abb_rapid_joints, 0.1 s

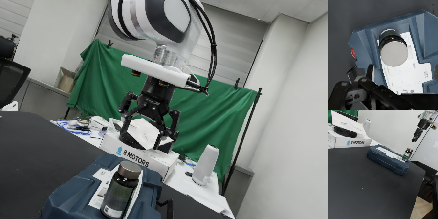R joints -7 7 -21 -130 3 136 -28, 463 -251 269, -2 0 -100, 5 100 0, 84. Camera 94 -361 375, 98 21 -3, 20 -91 37
MoveAbsJ [-7.0,6.9,-21.4,-129.8,3.3,135.7,-27.5], vmax, fine, tool0;
g_MoveTo 84.4;

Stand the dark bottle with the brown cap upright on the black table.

MoveAbsJ [-7.5,8.3,-21.4,-129.4,5.1,137.1,-29.6], vmax, fine, tool0;
